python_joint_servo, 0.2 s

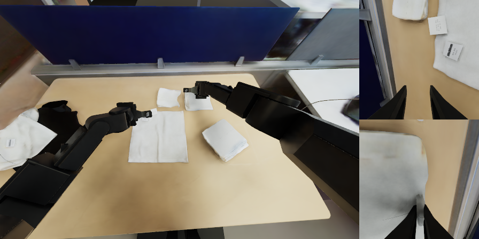R joints -54 8 74 -34 9 20 23, 765 -112 41, 67 5 -74, 74 1 67, 9. L joints 11 -34 -25 107 -24 -43 -47, 548 238 128, 74 3 -67, -67 -3 -74, 32. Torso joints 40. Base. Camera 225 23 593, 50 -2 -87, -1 -100 2
right.servo_j([-0.946, 0.146, 1.288, -0.596, 0.160, 0.349, 0.403])
right.gripper.move(0.009)
left.servo_j([0.195, -0.597, -0.443, 1.859, -0.416, -0.749, -0.818])
left.gripper.move(0.032)
torso.move(0.040)
base.move(0.000, 0.000, 0.000)

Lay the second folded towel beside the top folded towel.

right.servo_j([-0.952, 0.105, 1.296, -0.495, 0.179, 0.303, 0.336])
right.gripper.move(0.000)
base.move(0.000, 0.000, 0.001)
